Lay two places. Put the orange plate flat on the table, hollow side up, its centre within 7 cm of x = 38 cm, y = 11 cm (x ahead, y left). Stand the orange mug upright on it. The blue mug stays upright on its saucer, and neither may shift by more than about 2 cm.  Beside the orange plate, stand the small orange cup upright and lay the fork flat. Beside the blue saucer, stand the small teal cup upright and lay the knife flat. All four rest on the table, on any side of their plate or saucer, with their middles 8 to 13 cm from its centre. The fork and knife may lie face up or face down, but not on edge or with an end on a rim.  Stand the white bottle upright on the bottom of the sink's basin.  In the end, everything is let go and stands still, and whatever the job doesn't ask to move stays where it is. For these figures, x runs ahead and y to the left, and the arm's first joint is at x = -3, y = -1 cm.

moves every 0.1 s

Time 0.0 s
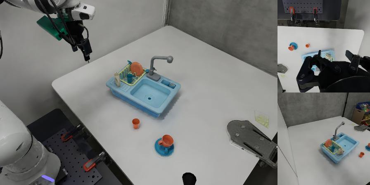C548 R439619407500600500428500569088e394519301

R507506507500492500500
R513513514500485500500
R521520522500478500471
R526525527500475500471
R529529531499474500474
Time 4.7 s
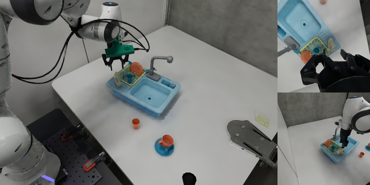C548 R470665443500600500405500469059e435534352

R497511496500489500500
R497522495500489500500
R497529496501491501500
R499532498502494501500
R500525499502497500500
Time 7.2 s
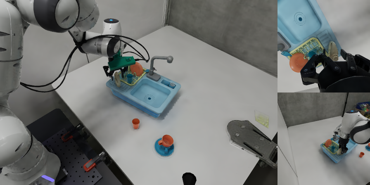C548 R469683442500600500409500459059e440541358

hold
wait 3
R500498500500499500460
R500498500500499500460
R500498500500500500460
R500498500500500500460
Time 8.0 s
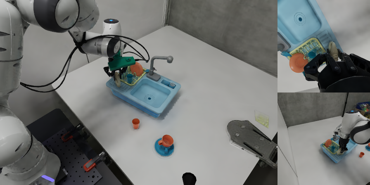C548 R469683442500600500409500459031e440541358

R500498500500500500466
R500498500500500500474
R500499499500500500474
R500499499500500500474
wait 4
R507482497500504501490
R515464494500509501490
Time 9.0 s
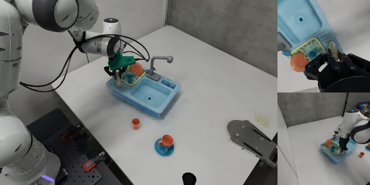C548 R470681442501600500409501460026e440540357

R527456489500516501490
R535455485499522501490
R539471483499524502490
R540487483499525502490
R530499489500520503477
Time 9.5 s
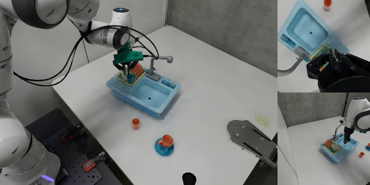C548 R485668436502600501401503484012e439534350

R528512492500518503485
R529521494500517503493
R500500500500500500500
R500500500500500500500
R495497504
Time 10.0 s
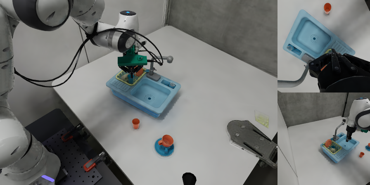C548 R490669432502600500400502494000e440535350

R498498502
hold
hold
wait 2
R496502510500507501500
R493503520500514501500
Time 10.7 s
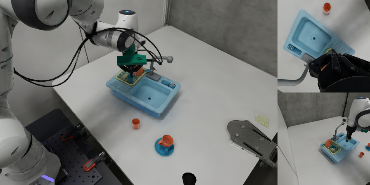C548 R490669433503600500400503497000e440535350

R489506534500518501540
R488510545500519502540
R490513542499517502540
R492518544499518503535
R493520545499519503525
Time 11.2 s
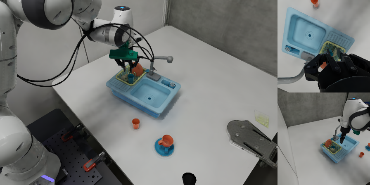C548 R485669444503600501401503516033e439538355

R495518540499516503515
R495518539499516503505
R495517535499516503500
R496516532499515503500
R497514525499512503500
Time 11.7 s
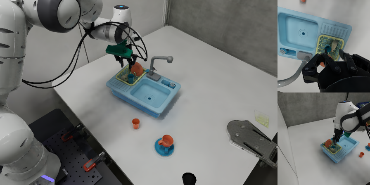C548 R481673456502600501406502534049e439545363

R498513522499511503500
R498512519499510502500
R498511517499509502500
R497511516498508502500
R497511515498508503500
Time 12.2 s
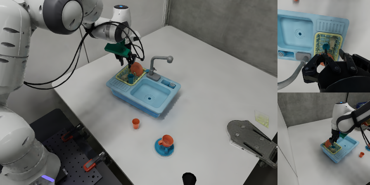C548 R480675461502600501411501545049e439548367

R497511515499508503500
R497511515499507503500
R498511512499506502500
R499510509498504502500
R499509507498503502500
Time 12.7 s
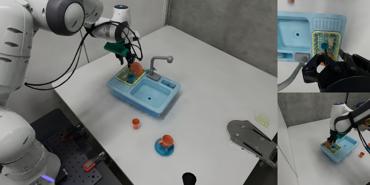C548 R480676464501600501413501550049e439551369

R499507506499502502500
R499507505499502502500
R499507505
R499507504
R499505504
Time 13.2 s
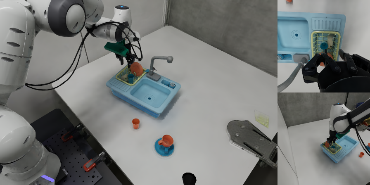C548 R480677465500600500414500551049e439552370

R500503503
hold
hold
R500498499
R500498498
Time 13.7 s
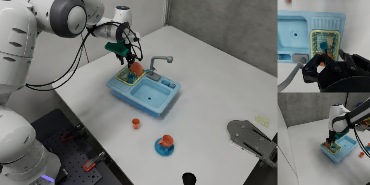C548 R480678466500600500414500552049e439553371

R499499498
R499499498
R499499498
R499499498
R499499498
R499499498
R496507492496500502494
R493513488494501504494
R492517487493502505500
R495515493495502504500
R497515496496502503500
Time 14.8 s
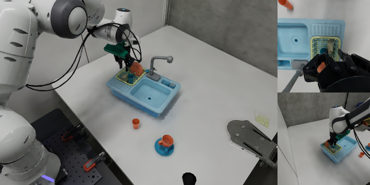C548 R477682461496600493415500553042e439554371

R499514498496502503500
R499514499496502503500
R500513500497502503500
R500513501497502503500
R501512500497502502500
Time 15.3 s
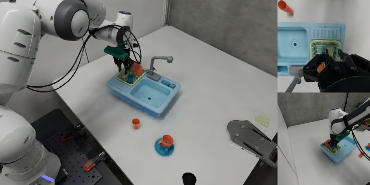C548 R475685458492599488416500553042e440557373

R501512500497502502500
R501510501498502502500
R502508503
R503506504
R504504505
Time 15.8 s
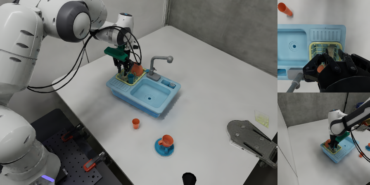C548 R475687457490598485416500554042e440558374

R504504505
R503503505
R503504504
R501503503
R500502502
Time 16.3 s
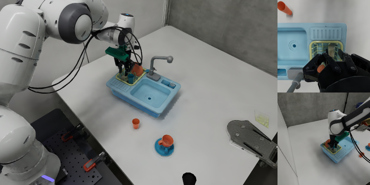C548 R476688458490598485417500555042e441560374

hold
R498499501
R498499500
hold
hold
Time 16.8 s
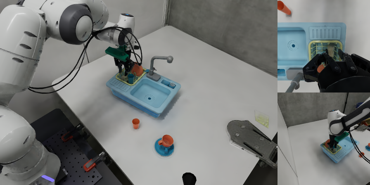C548 R475688459490598486417499555042e441561374

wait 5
R499507498
R499515497
R499522497
R499524498
R500523500
R502517502
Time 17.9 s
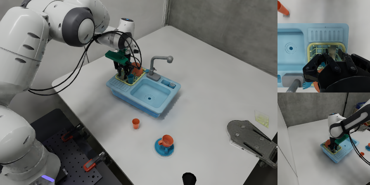C548 R474694457489598484417499555042e442563375

R502513502
R503511503
R503512503
R502513503
R502514503
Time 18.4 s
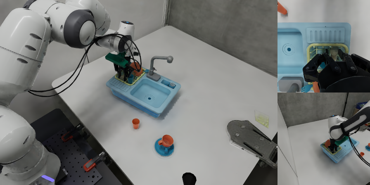C548 R474698456488598484417499555042e442565376

R502512503
R503509504
R503506504
R503506504
R503506504
R503505504
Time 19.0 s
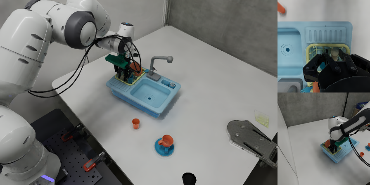C548 R474699456489598485417499555042e443566376

R503505503
R502503502
R502503501
R502503501
R501502500
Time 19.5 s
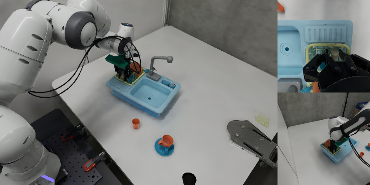C548 R474700457489598486417499556042e443566377

R501502500
R501502500
hold
hold
hold
hold
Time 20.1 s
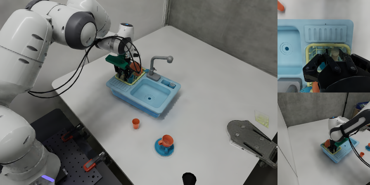C548 R474700457490598486416499555042e443566377

R501501499499500499460
R501501499499500499460
R501501499499500499461
R502502498499500500471
R503501497500500500474
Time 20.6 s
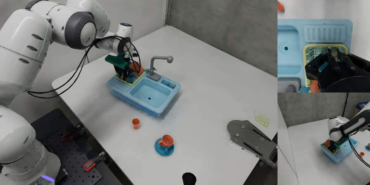C548 R474700458490598486416500555026e442566377

R503500497500501500475
R503500497500501500475
R503500497
R503500498
R502500498
R502500498
R502500498
R502500498
R502500498
R502500498
R502500498
R501500498
R501500498
R501500498
R501500498
R501500498
R501500498
R501500498
R501500498
R502489500
R503478501
R503461501
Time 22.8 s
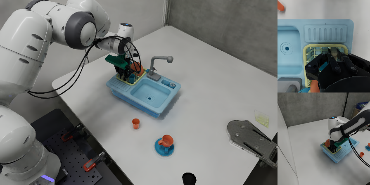C548 R475700457491599486417500555026e442565377

R502444501
R499436500500508499490
R496434497500515498490
R491444491500521498490
R486456486500524498490
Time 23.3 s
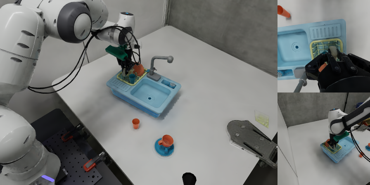C548 R478687460493599488424503565025e441559374

R483465484500526498490
R482470485501527498490
R483472486502527498490
R483473486502527498490
R483473485503527498490
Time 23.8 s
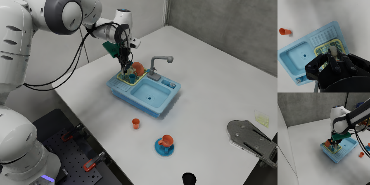C548 R477680456496599490452507587025e436551371

R483473485503527498490
R482475482503527498490
R480478480503528498490
R477487472503528498490
R475494467503526498490
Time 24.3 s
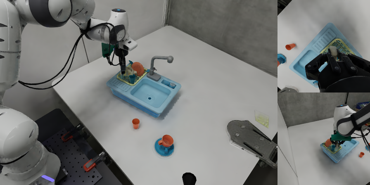C548 R476679451500600493485507599025e432546368

R477495470502520500490
R478495474503520500490
R481494479503522499490
R483492483503525498490
R483492486503527498490
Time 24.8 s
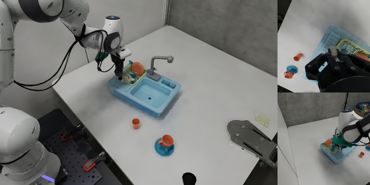C548 R473683444504600494512505599025e428543367

R484491489503527498490
R485490491503528498490
R486491492504528498490
R486492493504528499490
R487495493503521500490
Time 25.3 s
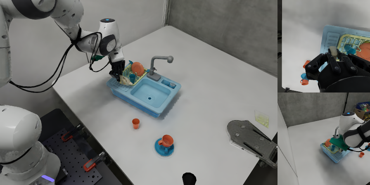C548 R472684442509599495542501591025e423543368

R488497494502515501490
R489499496502510502490
R490501497502508502490
R490502498502507502490
R490500498502505502490
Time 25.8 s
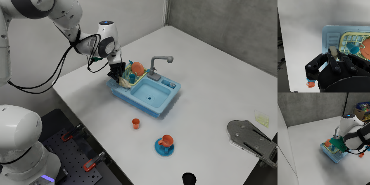C548 R472687441510599495554499584025e422543369

R490497499502503502490
R490494499501502503490
R490493499501502503490
R490492499501502503490
R490492499501502503490
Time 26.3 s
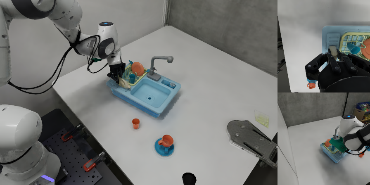C548 R471687441510599495556499583025e422544369

R491492499
R493492498
R495493497
R497495496
R498497496
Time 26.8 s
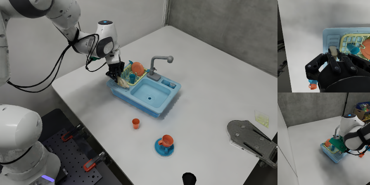C548 R469686441508600496557499582025e421543368

R499499497
hold
hold
hold
R501501501
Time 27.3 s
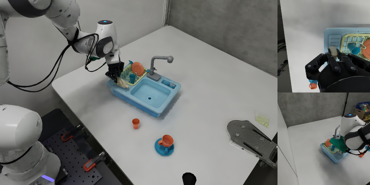C548 R469685441508600495556499583025e421542368

R501501501
R501501501
R501501501
R501501501
R501501501
R501501501500500500517
R501501501500500500517
R501501501500500500517
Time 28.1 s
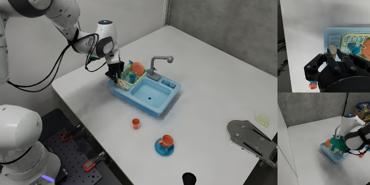C548 R469685441508600495556500583038e421542368

R501501501500500500509
R501501501
R501501502
R501501502
R500501502
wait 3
R501502500504500505500
R502502499508500511500
R505502498511500515500
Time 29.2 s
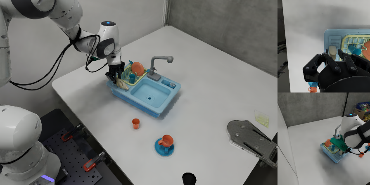C548 R469687441501600498556501583043e425542367

R508500497513500516500
R508497497514500516500
R506496498514499516500
R503495498514499516500
R502496498513499517500
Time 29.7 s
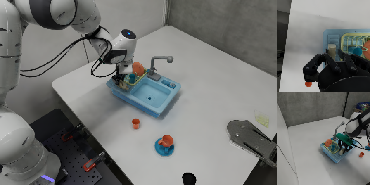C548 R472687440478596515556500583042e439543361

R501497497513500517500
R502499498513500517500
R502502498512500517500
R503504498512500518500
R503505498512500518500
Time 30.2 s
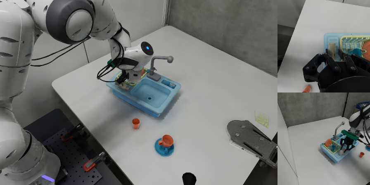C548 R473686438456585530556500583042e451545354

R504505498512500518500
R504506498512500518500
R504506499512500518500
R503506499511500518500
R503507499511500518500
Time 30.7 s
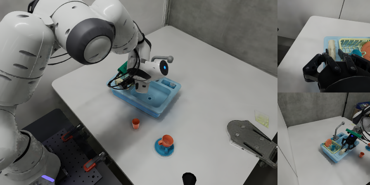C548 R475686437437566542555499584042e463553349

R503508498511500518500
R503508498511500518500
R502508499507501513500
R501508500503501508500
R498507501500500504500
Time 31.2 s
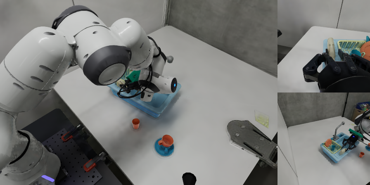C548 R477686436428548550555498583042e472563346

R495505502
R494505500497500501500
R495505498496500500500
R496506496496500500500
R497506496496500500500
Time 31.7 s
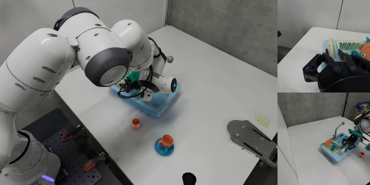C548 R476686438427547550555498583042e473564346

R498505496496500500500
R499505496497500499500
R500504496
R500503496
R500501497
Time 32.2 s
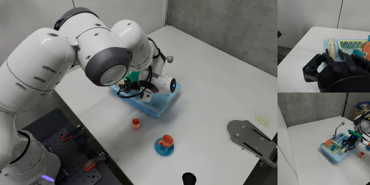C548 R475688437427548549555500583042e473564347

R500500498
R500499498
R500498499
R500498499
R500498499
R500498499
R500498499
hold
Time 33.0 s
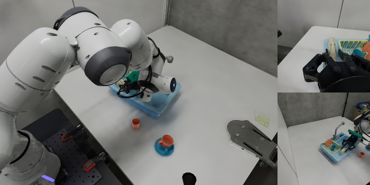C548 R476688437427549548555500583042e472564346

hold
hold
hold
hold
R500500501500500501460
R500500501500500501460
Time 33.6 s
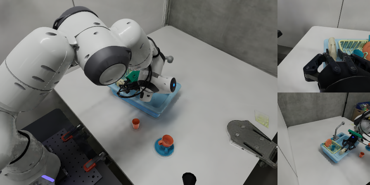C548 R476688437427549548555500583039e472563346

R500500501500500500462
R500500501500500500472
R500500501500500500475
R500500501500500500476
R500500501500500500476
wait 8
R502490500496501496490
R503479500492501491490
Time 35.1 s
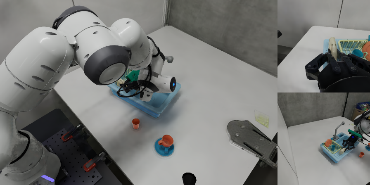C548 R476687437428550548556501583025e471562347

R503477499488501485490
R500478496484501481490
R498483493482501478490
R497488490482501478490
R498491488482502478490
